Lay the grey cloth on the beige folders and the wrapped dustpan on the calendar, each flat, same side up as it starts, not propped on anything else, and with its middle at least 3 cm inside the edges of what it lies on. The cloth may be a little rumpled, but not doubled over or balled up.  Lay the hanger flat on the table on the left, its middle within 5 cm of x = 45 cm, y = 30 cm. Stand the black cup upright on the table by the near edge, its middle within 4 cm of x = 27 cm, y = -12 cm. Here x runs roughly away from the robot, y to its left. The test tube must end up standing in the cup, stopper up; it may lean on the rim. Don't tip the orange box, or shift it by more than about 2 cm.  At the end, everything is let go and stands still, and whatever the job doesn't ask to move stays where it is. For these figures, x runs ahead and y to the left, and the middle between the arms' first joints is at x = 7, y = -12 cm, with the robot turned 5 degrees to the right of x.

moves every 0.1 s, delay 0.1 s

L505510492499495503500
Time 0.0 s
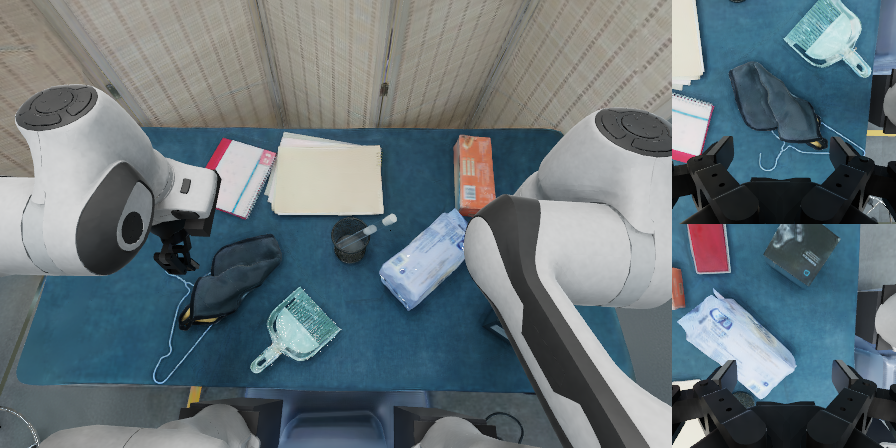C566 R565649296499600496493496400085e557562181 L439648305502600499498500400085e433562187

L510519484498490505500
L518533472497485509500
L520539468498482511500
L524545463497480513500
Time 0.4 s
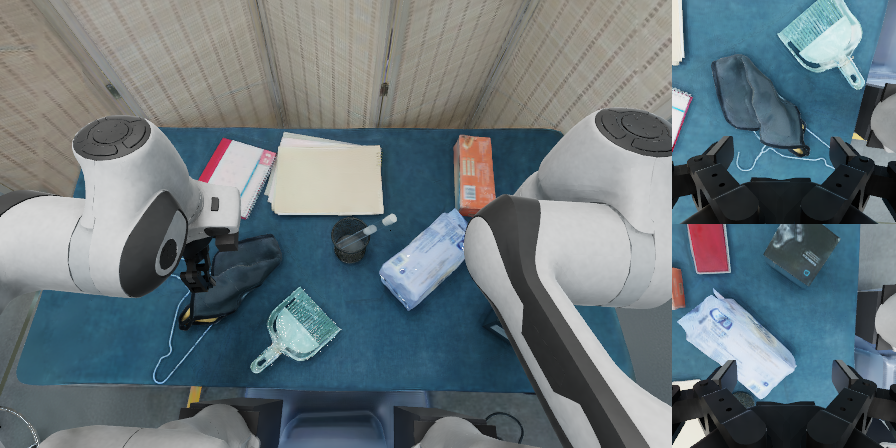C566 R565649296499600496493496400085e557562181 L445659296492600494517496402085e436562186

L525547462496478513500
L527546461496478513467
L527547463496478513467
L526545464497479512470
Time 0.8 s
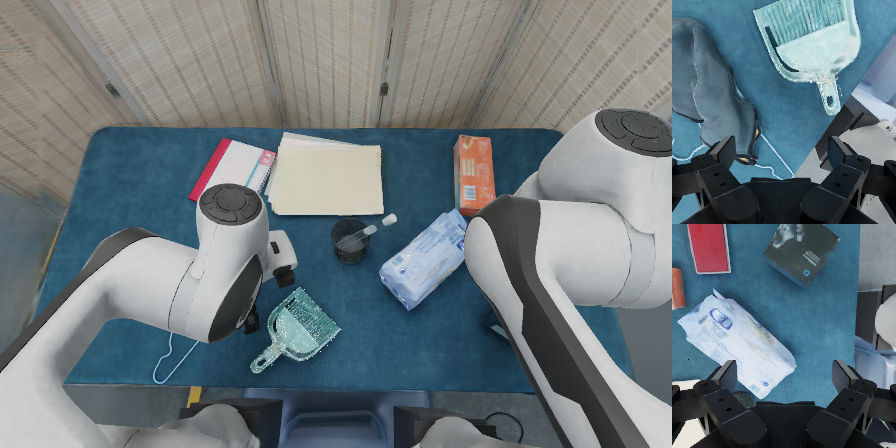C566 R565649296499600496493496400085e557562181 L455678280477596483548496413073e441561190

L525543466496480511479
L520533473497484509488
L517526479498487507500
L508512492499493503500
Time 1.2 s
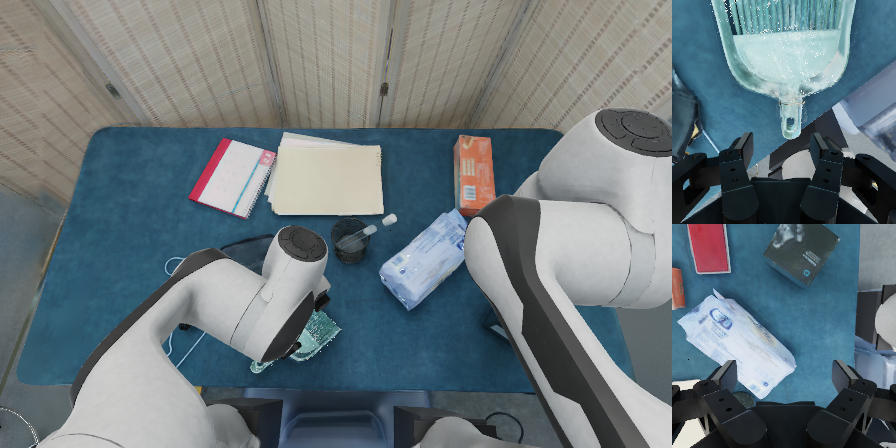C566 R565649296499600496493496400085e557562181 L464692268470591471569500428052e445557201

L503504498
L500499502
hold
hold
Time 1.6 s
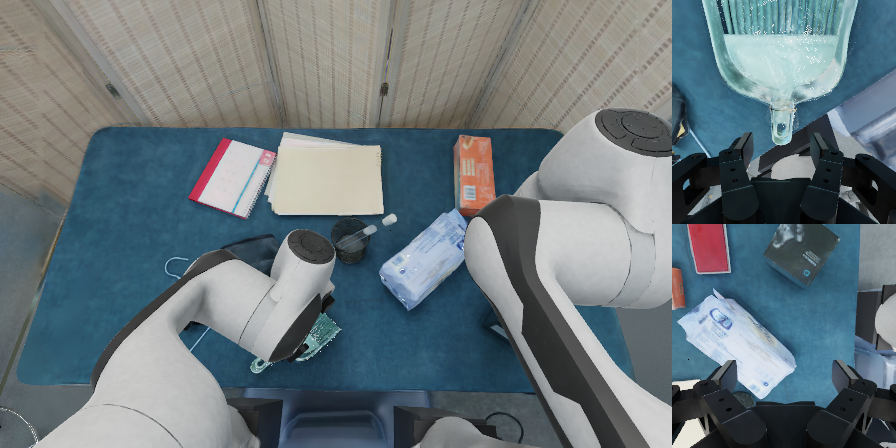C566 R565649296499600496493496400085e557562181 L465694267470591470570500429052e447556207

hold
L497514497
L494528495
L491540493
L490539494
L492529495
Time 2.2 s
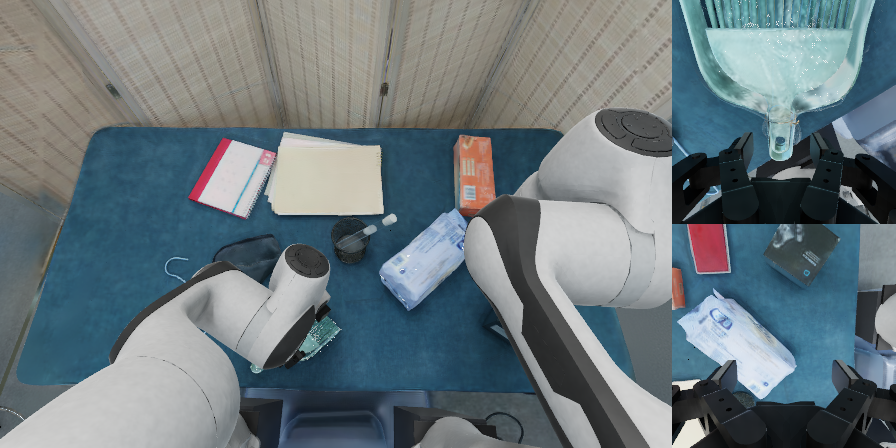C566 R565649296499600496493496400085e557562181 L461706264470590470570499429052e448555217

L494523495
L497511498
L499504500
hold
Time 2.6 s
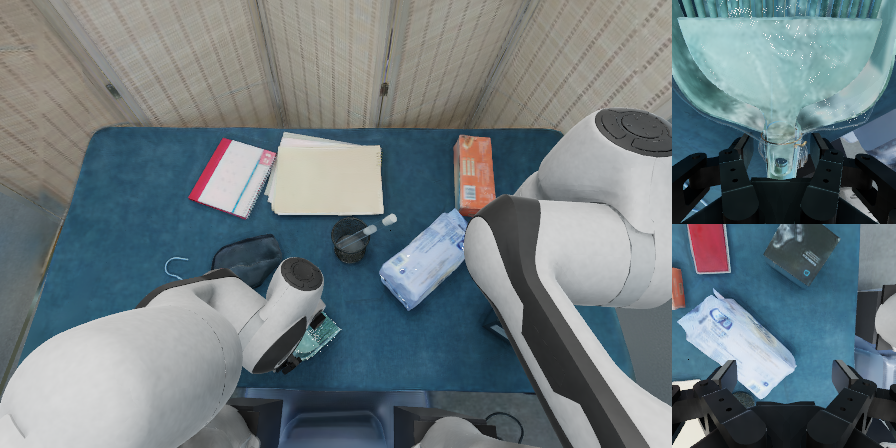C566 R565649296499600496493496400085e557562181 L460712263470591470570500429052e448555227

hold
hold
hold
L501500500500501500460
L501500500500501500460
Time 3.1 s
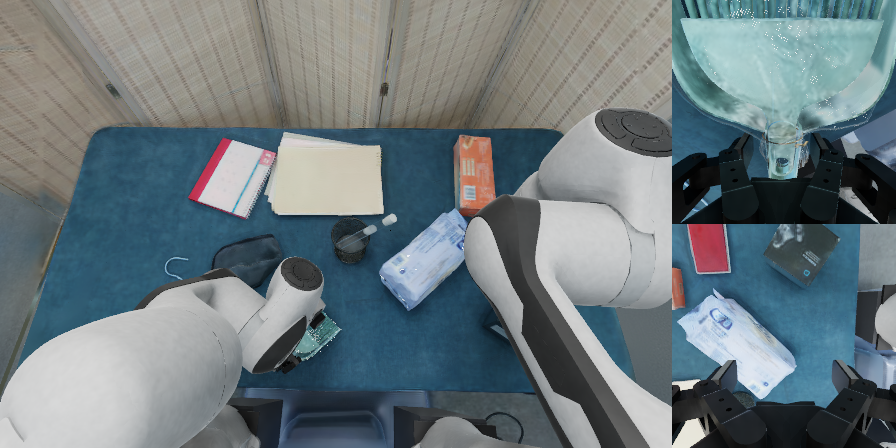C566 R565649296499600496493496400085e557562181 L460712263470591470570500428048e448555227

L500500500500500500460
L500500500500500500461
L500500500500500500470
L500500500500500500474
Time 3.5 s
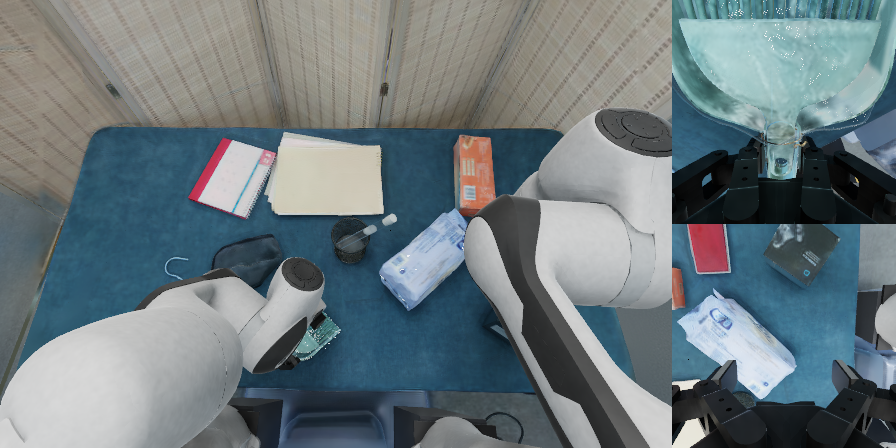C566 R565649296499600496493496400085e557562181 L460712263470591470570500428026e448555225

L500500500500500500474
L500500500500500500474
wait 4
L500487500
L500474501
L501459507
L501456511
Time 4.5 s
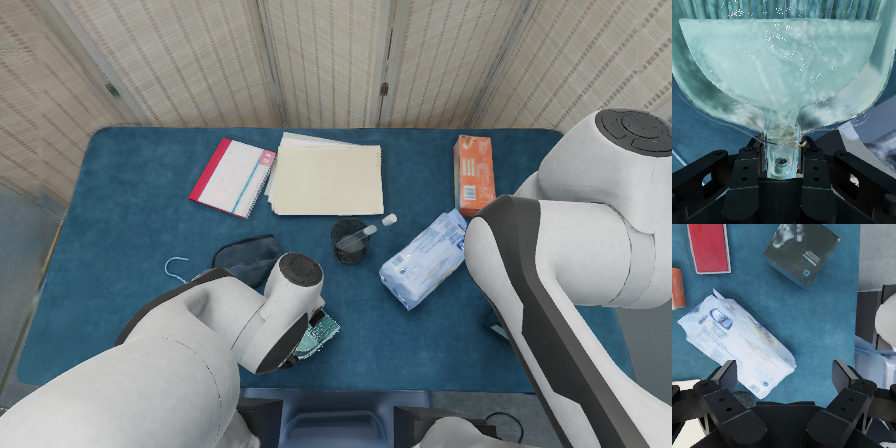C566 R565649296499600496493496400085e557562181 L460703264469591471569501428026e448555215

L500463514
L500470514
L500485508
L499495503
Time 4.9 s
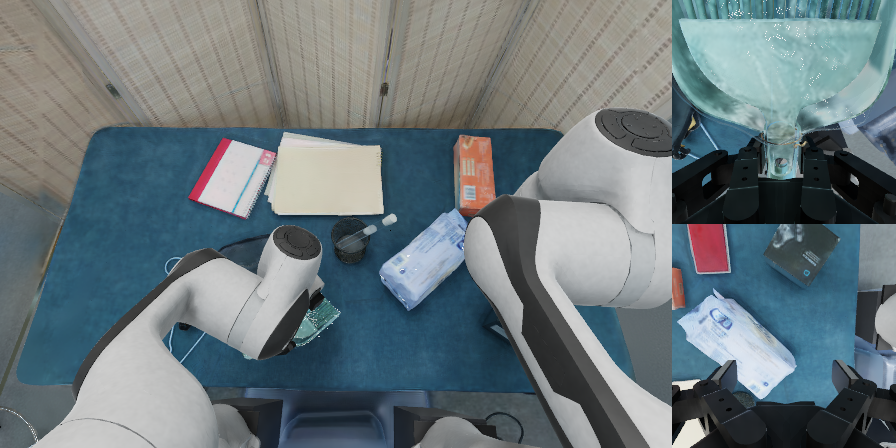C566 R565649296499600496493496400085e557562181 L460690270470591470570500428026e446557202

L499501499
hold
hold
hold
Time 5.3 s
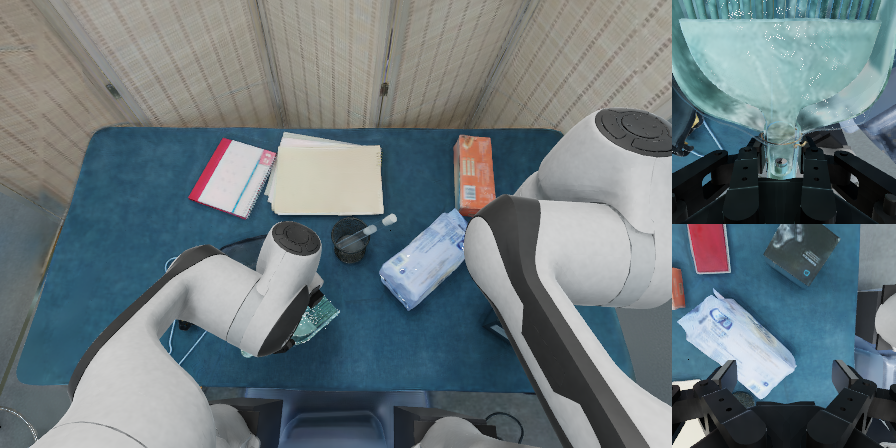C566 R565649296499600496493496400085e557562181 L460691269469590470569500428026e446557203

hold
L495501511
L490501522
L482500539500499500490
L478500547
L475500555500498500490
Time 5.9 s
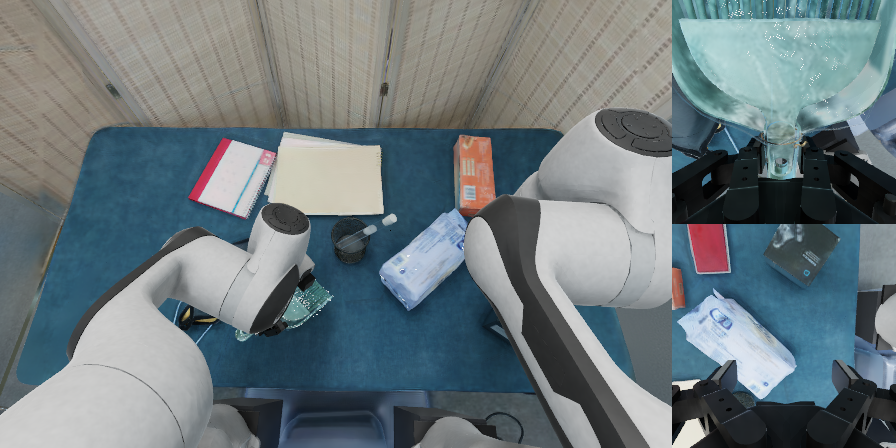C566 R565649296499600496493496400085e557562181 L453691283470591471570500429026e446556214

L473501557
L473500560499498500490
L473499560
L474499559499499501490
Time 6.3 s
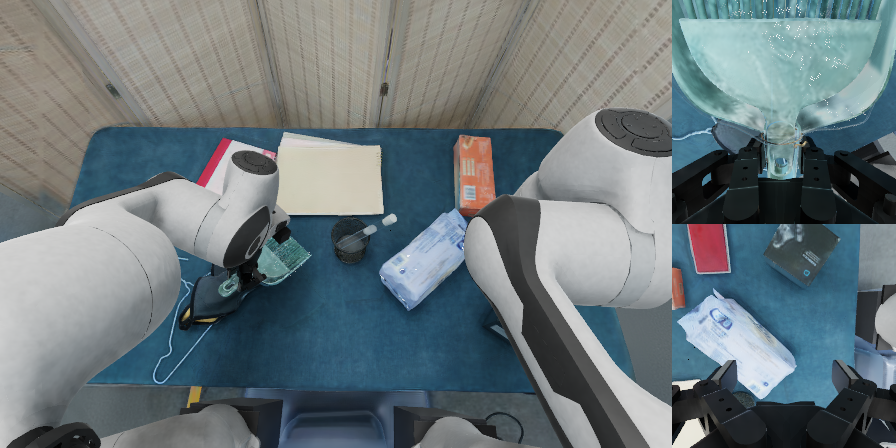C566 R565649296499600496493496400085e557562181 L441691306472591470572499431026e441556235

L474500558500499501490
L473500558500498501490
L472500558
L472499558499498501490
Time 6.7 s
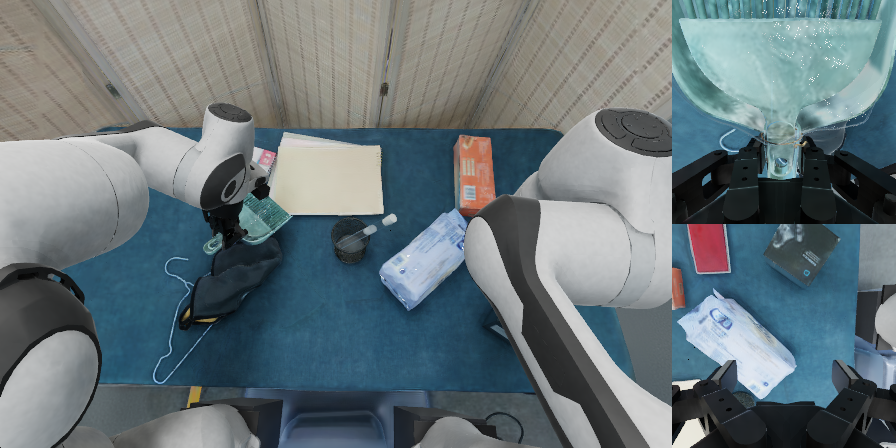C566 R565649296499600496493496400085e557562181 L429691329472591470574500432026e432561254

L474499559
L473499559499499501490
L473500559499498501490
L475506555
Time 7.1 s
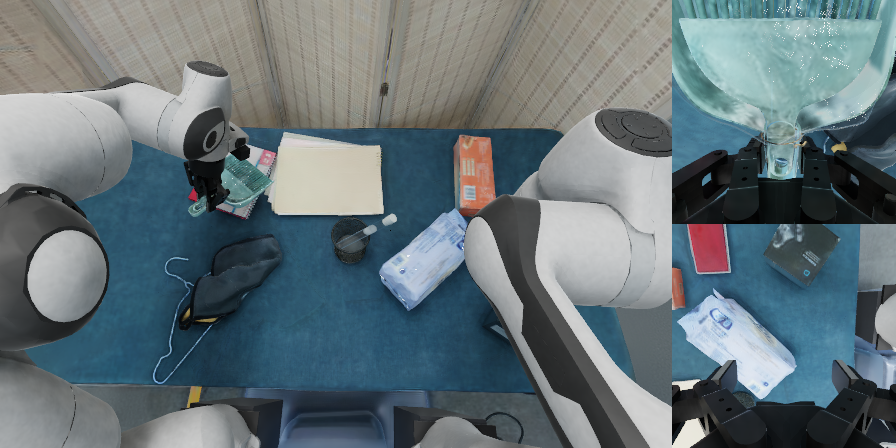C566 R565649296499600496493496400085e557562181 L417691353473591469575500434026e425571270

L476511553
L483525538
L489533525500499501490
L496531510
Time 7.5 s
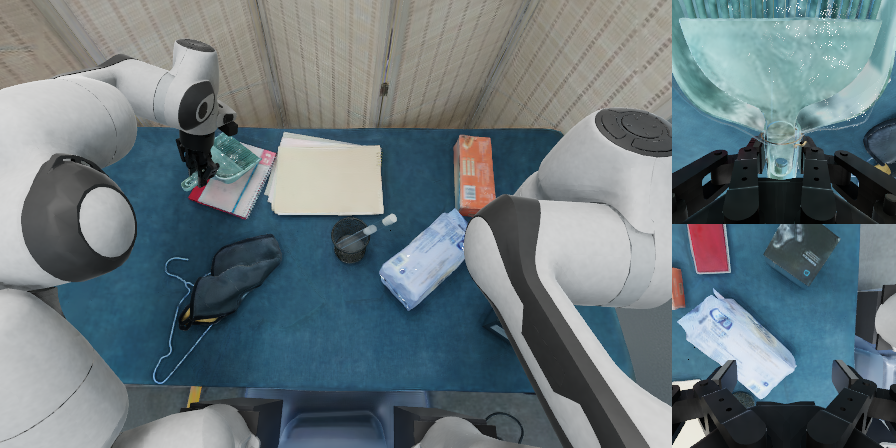C566 R565649296499600496493496400085e557562181 L408700368473591468576499435026e421583283

L498523505
L499512501
L499510500
L499506500500500500527
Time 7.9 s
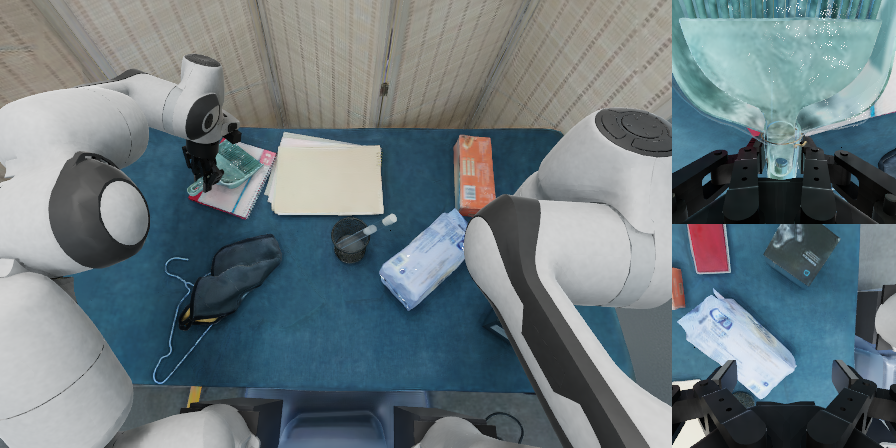C566 R565649296499600496493496400085e557562181 L408708369473591468576500435026e420588287

L499503501500500500527
L500501501500500500527
L500501500500500500519
L500500500500500500510
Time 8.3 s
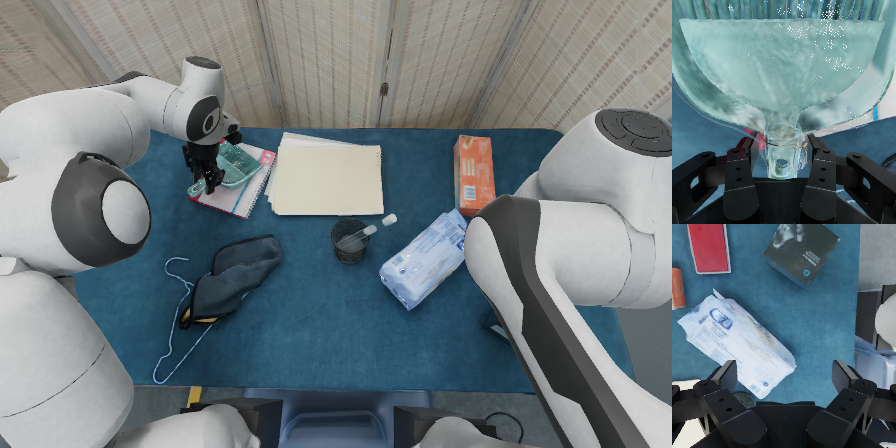C566 R565649296499600496493496400085e557562181 L408708370473591468576500435050e420589287

hold
hold
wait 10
L501487501
L502473502
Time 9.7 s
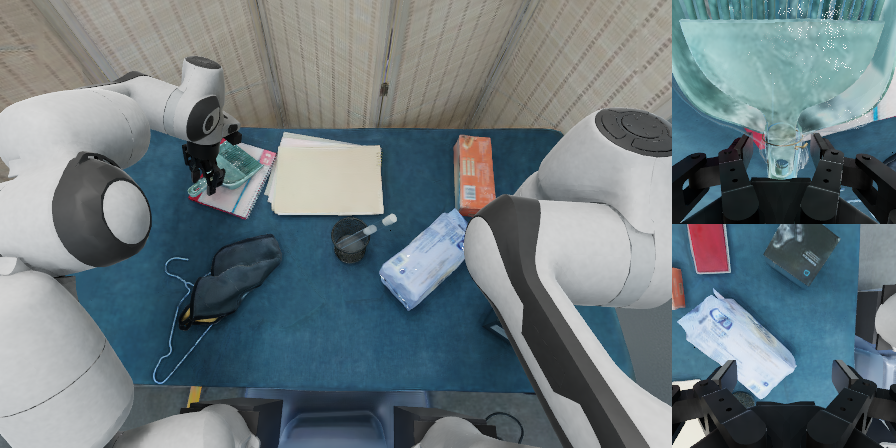C566 R565649296499600496493496400085e557562181 L408707370473591468576500435052e421587286

L505454501
L508447499
L517463477503502496500
L523481457506504493500
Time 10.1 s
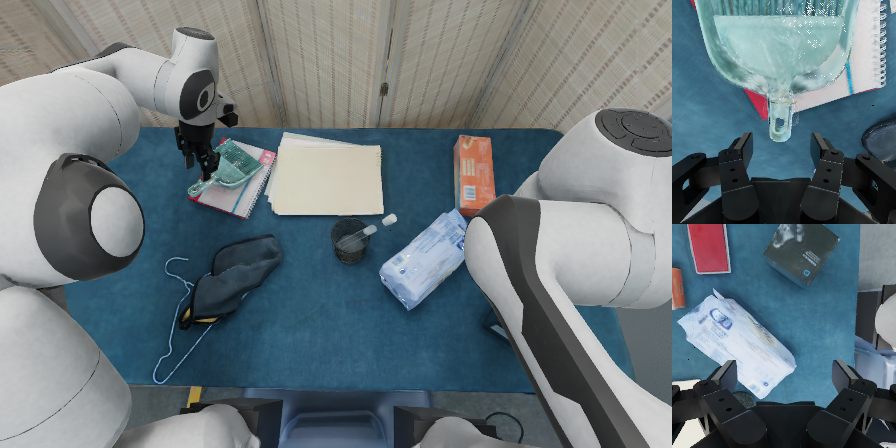C566 R565649296499600496493496400085e557562181 L412688369474592470576500434052e424578277

L524501439508504492500
L522504439508504492500
L524505443508504491524
L525506442508504491524
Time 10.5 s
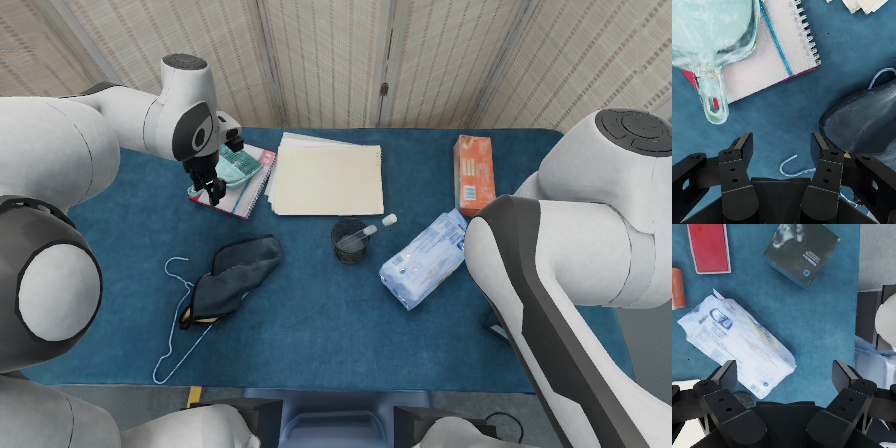C566 R565649296499600496493496400085e557562181 L423688346484597482571499430055e429563257

L524505441508504492521
L525505442508504492512
L524504446508503492500
L522504449507503493500
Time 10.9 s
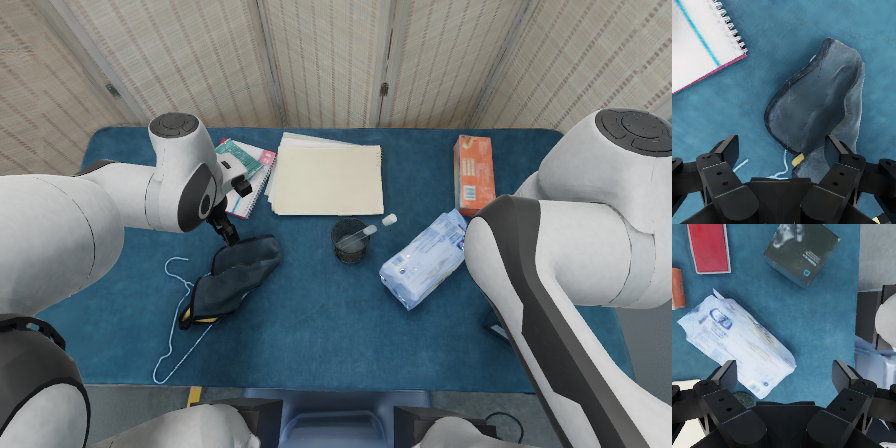C566 R565649296499600496493496400085e557562181 L434690323494600494568499426076e437555235

L518503459505503494500
L515503468504502495500
L507501485502501498500
L502501495
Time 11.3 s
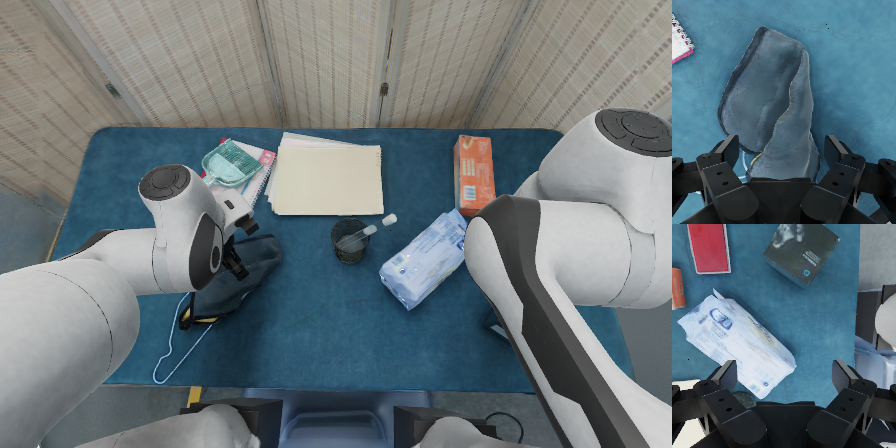C566 R565649296499600496493496400085e557562181 L440691310500600500565500424076e443554221

hold
hold
hold
hold
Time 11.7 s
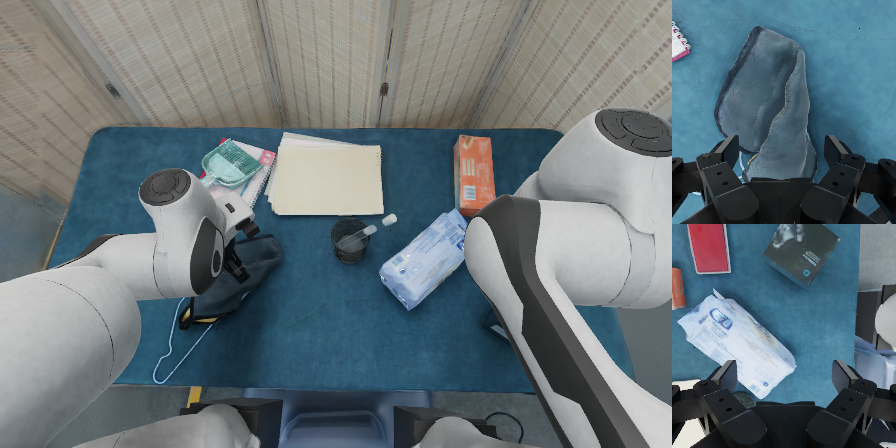C566 R565649296499600496493496400085e557562181 L440691310500600500565500424076e443554220

hold
hold
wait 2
L500512500
L500524501
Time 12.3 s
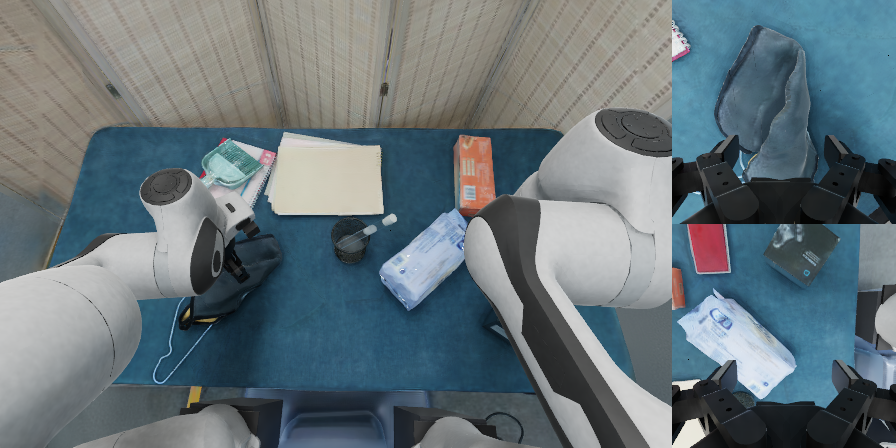C566 R565649296499600496493496400085e557562181 L440692310500600499565500424076e442554224

L499537501
L499539501
L499532501
L500525502
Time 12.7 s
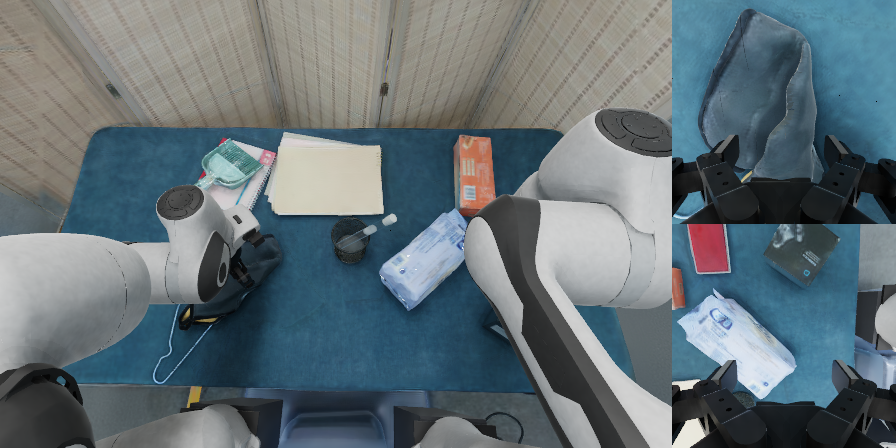C566 R565649296499600496493496400085e557562181 L440707310500600499565499424076e438556238

L499518502
L499516501
L499509500501499500470
L499503500501499500470
